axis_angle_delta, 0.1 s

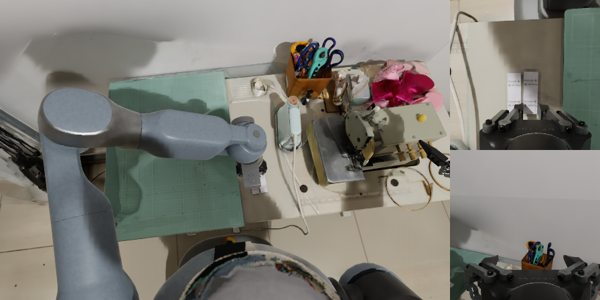R 292 -453 383, 89 37 -26, 37 -93 -2, 103. L 326 -107 14, -4 -15 -99, 2 99 -16, 23. Camera 113 15 893, 34 -4 -94, -12 -99 0

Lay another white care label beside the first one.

left position: 0.2 0.1 0.0; rotation: -0.02 -0.40 0.92 0.5; gripper: 2.2
